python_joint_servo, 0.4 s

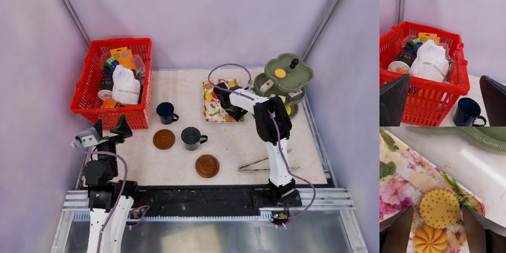R joints 26 126 93 -49 40 78, 427 -187 22, 36 -53 -77, -82 -57 1, 61. L joints -6 5 27 -3 -14 -10, 206 323 345, 94 15 31, 7 -97 25, 86. Camera -170 27 954, 49 3 -87, 0 -100 -4
right.servo_j([0.446, 2.201, 1.617, -0.849, 0.697, 1.364])
right.gripper.move(0.061)
left.servo_j([-0.096, 0.080, 0.476, -0.049, -0.240, -0.180])
left.gripper.move(0.086)

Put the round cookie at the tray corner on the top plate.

right.gripper.move(0.040)
